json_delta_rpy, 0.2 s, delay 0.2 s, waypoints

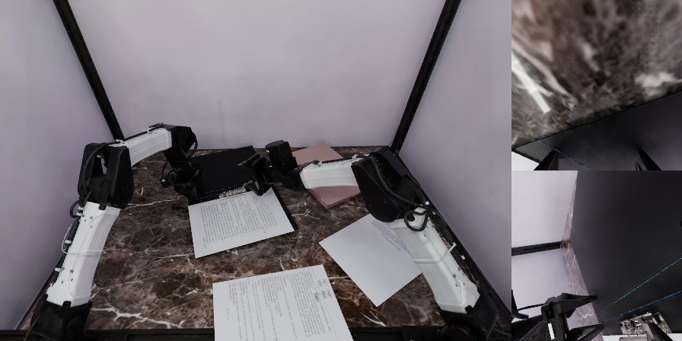R 497 51 70, 54 71 -45, -28 -35 -89, 77. L 473 224 16, -2 -26 -97, 98 -17 2, 59. Camera -185 2 657, 77 1 -64, 0 -100 -2

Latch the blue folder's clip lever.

{"right": {"position": {"x": 12.0, "y": 0.0, "z": -20.0}, "rotation": {"roll": -0.1, "pitch": -0.3, "yaw": -0.4}, "grip": 0.81}, "left": {"position": {"x": -18.2, "y": 3.6, "z": -24.0}, "rotation": {"roll": 1.9, "pitch": 5.3, "yaw": -0.2}}}
